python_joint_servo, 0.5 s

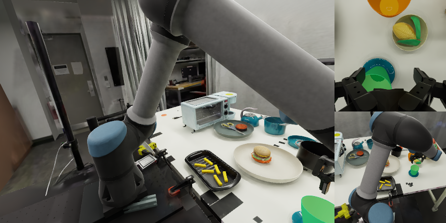R joints -233 -58 101 -134 -90 -51, 477 -406 105, 0 -1 -100, -4 -100 1, 85. Camera 9 -432 478, 41 86 -30, 87 -47 -14
arm.servo_j([-4.060, -1.007, 1.766, -2.336, -1.572, -0.882])
arm.gripper.move(0.085)

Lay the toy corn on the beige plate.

arm.servo_j([-4.015, -0.847, 1.492, -2.210, -1.569, -0.900])
